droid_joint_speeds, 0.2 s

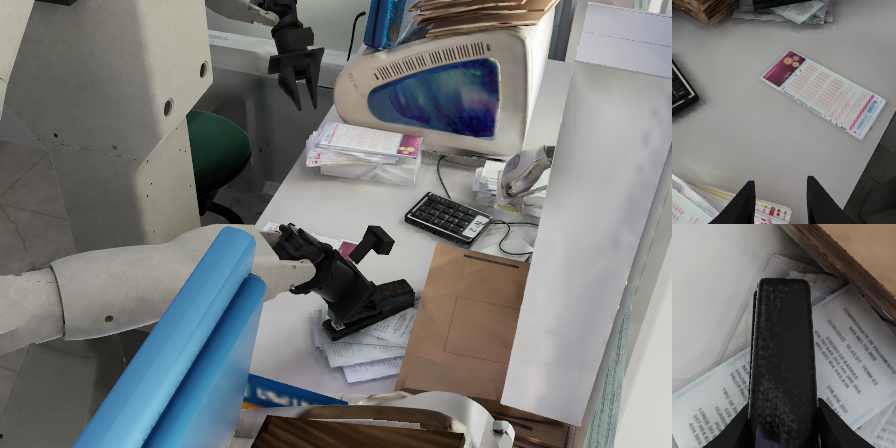R joints -11 -47 48 109 -35 -41 5, 464 -98 57, 41 49 -77, 76 -65 -1, 31. L joints -58 28 23 -136 7 14 50, 239 247 176, 48 -67 -57, -82 -58 -2, 27. Camera 705 -997 989, -24 73 -64, 95 31 0

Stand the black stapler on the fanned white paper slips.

[-0.10, -0.05, 0.12, -0.01, -0.12, 0.04, -0.06, 0.32, 0.00, 0.00, 0.00, 0.00, 0.00, 0.00, 0.00, 0.70]
